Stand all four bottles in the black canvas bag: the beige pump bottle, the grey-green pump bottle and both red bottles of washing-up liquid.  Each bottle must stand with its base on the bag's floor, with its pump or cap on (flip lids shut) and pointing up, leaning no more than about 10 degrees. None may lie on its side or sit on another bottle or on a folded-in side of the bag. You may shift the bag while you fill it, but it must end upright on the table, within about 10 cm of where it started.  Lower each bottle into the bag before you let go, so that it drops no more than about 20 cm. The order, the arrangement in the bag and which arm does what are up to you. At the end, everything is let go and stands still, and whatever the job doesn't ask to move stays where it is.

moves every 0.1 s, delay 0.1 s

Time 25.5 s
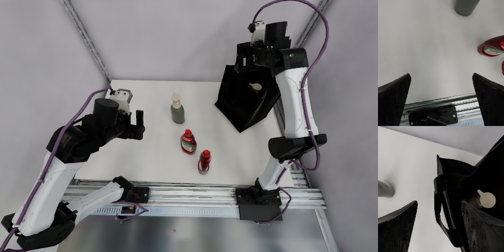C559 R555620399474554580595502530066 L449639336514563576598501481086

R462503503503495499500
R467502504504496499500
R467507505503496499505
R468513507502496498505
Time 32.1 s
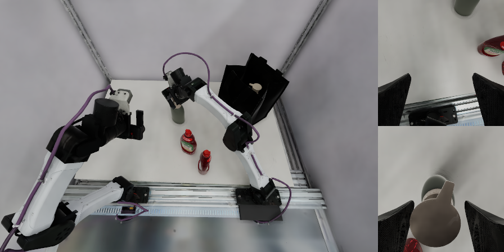C559 R484678396457575550575500566075 L449639336514563576598501481086

R502522495495500496490
R502520495495500496490
R501516495496500497492
R501509496497500498500
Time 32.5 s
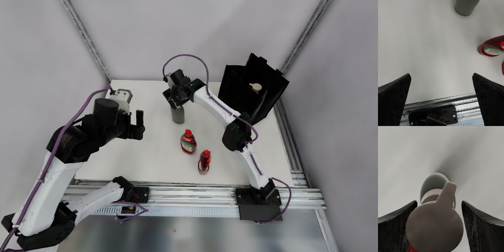C559 R484683395459578547575500566066 L449639336514563576598501481086

R500502498
R500498500
R500497501501500501494
R499497501501500501494
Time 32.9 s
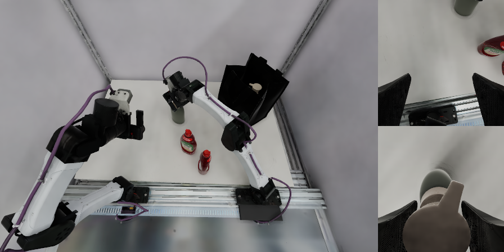C559 R484684394460580545575500566065 L449639336514563576598501481086

R499497501501500501495
R499497501
R499497501
R499497501
R499497501501500501460
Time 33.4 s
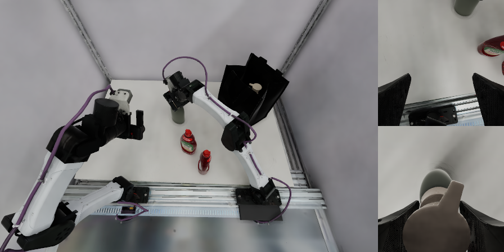C559 R484684394460580545575500566060 L449639336514563576598501481086

R499497501501500501460
R499497501501500501460
R499497501501500501460
R499497501501500501460
